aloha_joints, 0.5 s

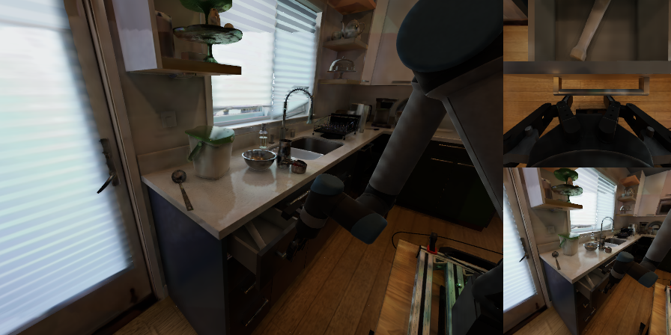R joints -187 -55 136 -184 -88 -6, 474 87 -84, 23 0 -97, 0 -100 -1, 64. Camera 238 585 432, 62 -69 -37, -74 -67 2
[-3.260, -0.962, 2.371, -3.213, -1.538, -0.113, 0.75]

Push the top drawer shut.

[-3.253, -0.912, 2.304, -3.264, -1.539, -0.107, 0.75]
